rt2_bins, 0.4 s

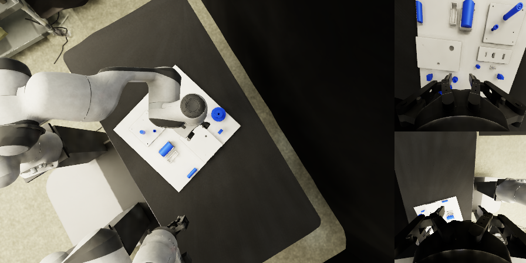R 337 -241 315, 1 1 -100, -100 0 -1, 85. L 595 24 87, 0 0 -100, -36 93 -1, 46. Camera 546 -74 1176, 3 4 -100, 85 -52 0

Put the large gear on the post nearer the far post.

0 128 128 128 128 128 128 0 163 116 127 128 128 117 116
